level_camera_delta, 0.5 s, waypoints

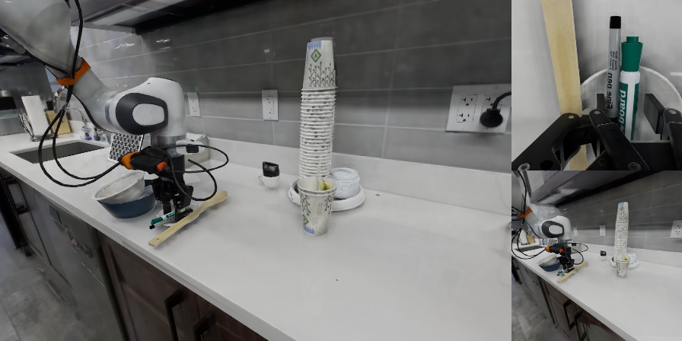R -243 334 613, -8 99 -10, -84 -1 54, 43. Camera 359, -2 34 94, 100 5 0

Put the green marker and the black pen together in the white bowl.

R499502496499501499501
